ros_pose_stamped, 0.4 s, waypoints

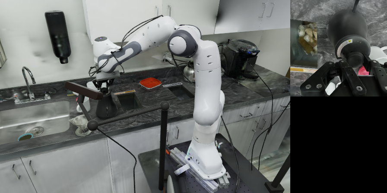R 491 433 188, 20 2 -98, -11 99 0, 38. Camera -610 534 763, 82 -28 -50, -33 -95 0
pose: {position: {x: 0.4908, y: 0.4335, z: 0.1880}, orientation: {x: -0.056, y: 0.993, z: 0.006, w: 0.102}}
gripper: {position: 0.0381}

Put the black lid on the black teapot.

pose: {position: {x: 0.4895, y: 0.4317, z: 0.1876}, orientation: {x: -0.056, y: 0.994, z: 0.006, w: 0.099}}
gripper: {position: 0.0866}
